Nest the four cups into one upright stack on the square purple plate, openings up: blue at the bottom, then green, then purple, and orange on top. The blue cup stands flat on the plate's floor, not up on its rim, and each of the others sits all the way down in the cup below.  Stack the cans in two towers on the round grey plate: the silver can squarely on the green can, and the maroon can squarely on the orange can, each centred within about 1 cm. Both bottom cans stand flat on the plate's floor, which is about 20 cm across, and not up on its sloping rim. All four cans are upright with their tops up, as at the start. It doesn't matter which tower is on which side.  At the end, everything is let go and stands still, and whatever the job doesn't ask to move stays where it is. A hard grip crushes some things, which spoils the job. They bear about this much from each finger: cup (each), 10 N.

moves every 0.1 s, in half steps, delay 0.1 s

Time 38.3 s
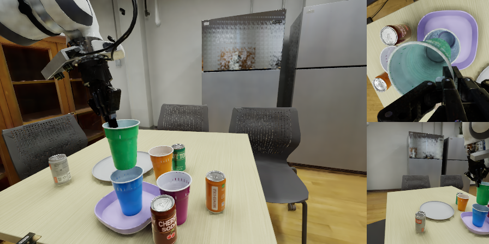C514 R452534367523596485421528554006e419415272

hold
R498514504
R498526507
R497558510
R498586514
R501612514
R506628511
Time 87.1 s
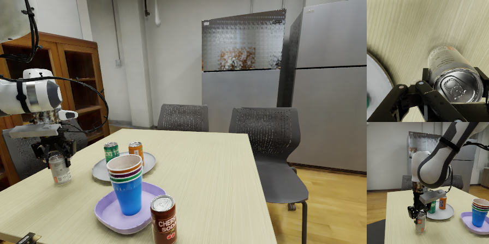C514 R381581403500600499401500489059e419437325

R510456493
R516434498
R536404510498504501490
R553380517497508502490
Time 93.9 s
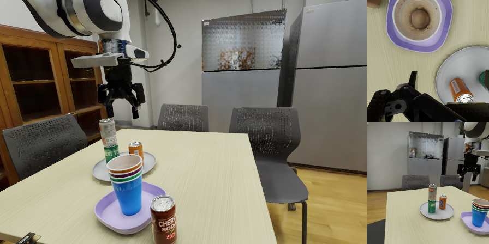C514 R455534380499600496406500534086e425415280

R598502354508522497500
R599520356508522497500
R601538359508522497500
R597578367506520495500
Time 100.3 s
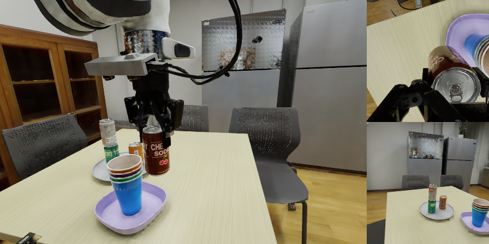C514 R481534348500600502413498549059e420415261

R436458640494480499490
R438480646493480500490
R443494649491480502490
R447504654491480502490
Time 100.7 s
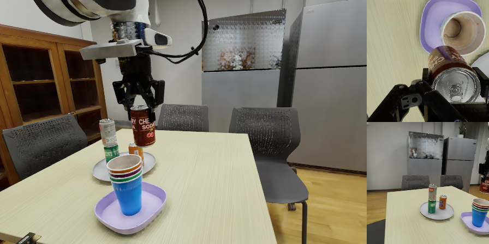C514 R471530367501600503407500538059e422415267

R449510657491482502490
R449538660493482500490
R450562662493480500490
R453574662494480499490
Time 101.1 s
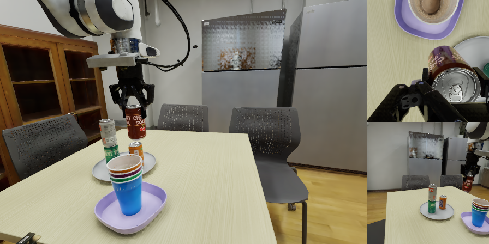C514 R460534390499600502403499525059e429417286

R457574664496480498490
R467548654496482495490
R474522643498484494490
R488504613498488491490
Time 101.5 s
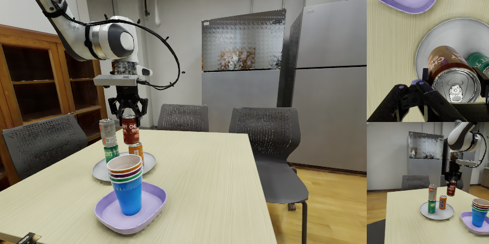C514 R449546412496600500401496513058e434425306

R501494580498492491490
R513498543495498491490
R522504519495500491490
R525502503495502491490
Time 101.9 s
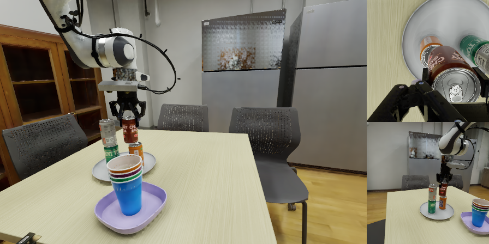C514 R445551425496600501400496507058e436432317

R524500499495502491490
R523492497495504491490
R522492496495504491490
R522492496495504491490
R524492495497502492490
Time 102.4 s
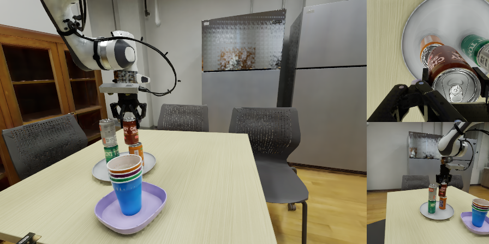C514 R445552425496600501400496507059e436433318

R524492495497502492490
R524492495497502492490
R522492496497502492490
R516492495496502495490
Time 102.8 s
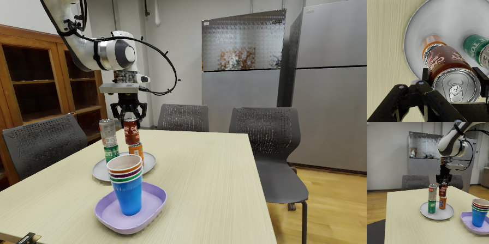C514 R447552425499600500400499508059e436433318

R512492496
R506492498
R502492499
R498492501
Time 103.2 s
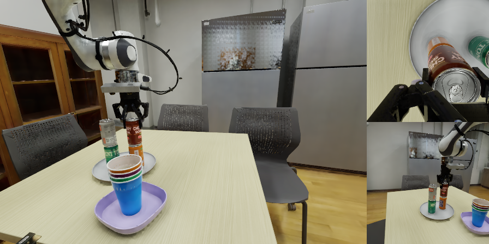C514 R448552424500600499400500509059e436433318

R496494501
R496496501
R494496499
R496498498
R496498498
R496498498
R496498498
R498498497
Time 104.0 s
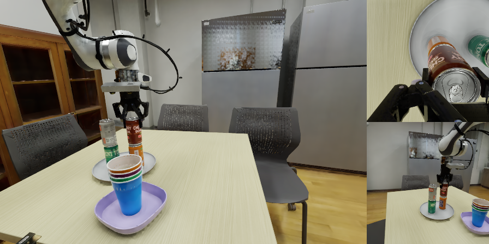C514 R448551425500600499400500508059e436433318

hold
hold
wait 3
R500502497500500500528
R500506497500500500528
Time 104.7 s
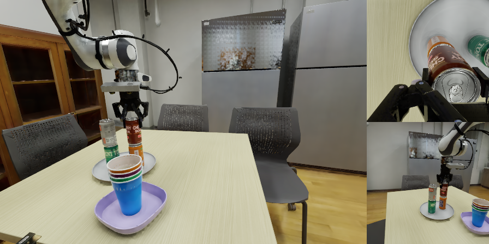C514 R448551425500600499400500508059e436433318

R500494493500500500528
R499482488500500500521
R496448478500500500512
R494418469
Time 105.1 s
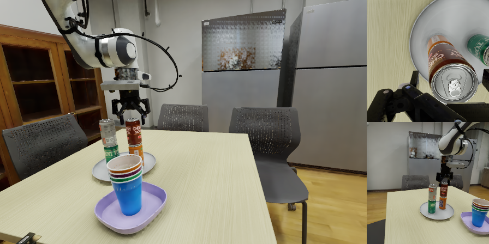C514 R448549425500600500400500508085e436432317

R492394463
R490382460
R490406470
R493436480
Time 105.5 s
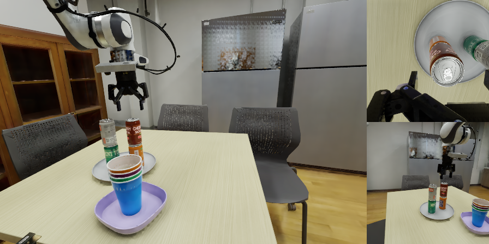C514 R448533422502600500400502508086e433427310

R493476488
R494504495498500507500
R493518498498500507500
R493520500498500507500
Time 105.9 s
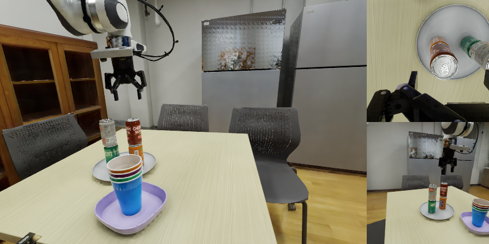C514 R448525420503600500400503509086e432424305

R494520502500500507500
R495518504500500507500
R496516505
R500514507
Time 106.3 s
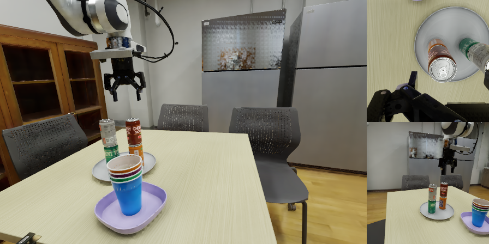C514 R447526419501600499400501510086e432424305

R502510509
R502504509
R499500508
R499498506
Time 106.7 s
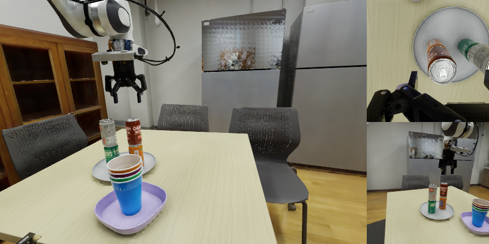C514 R447527419500600499400500509086e433424306

R498498504
hold
hold
hold
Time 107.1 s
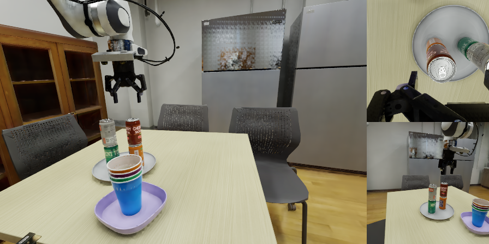C514 R447527420500600500400500509086e433424306

hold
hold
hold
hold
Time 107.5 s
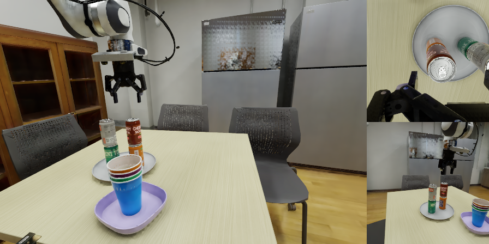C514 R447527420500600500400500509086e433424306

hold
hold
hold
hold
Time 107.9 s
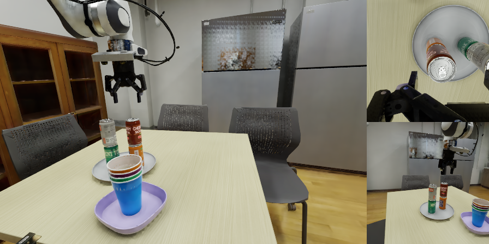C514 R447527420500600500400500509086e433424306

hold
hold
hold
hold
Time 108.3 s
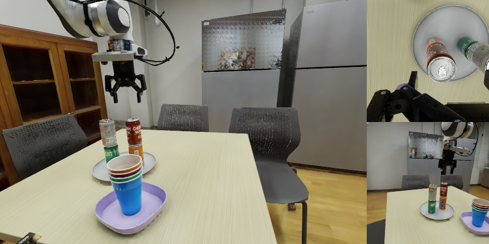C514 R447527420500600500400500509086e433424306

done
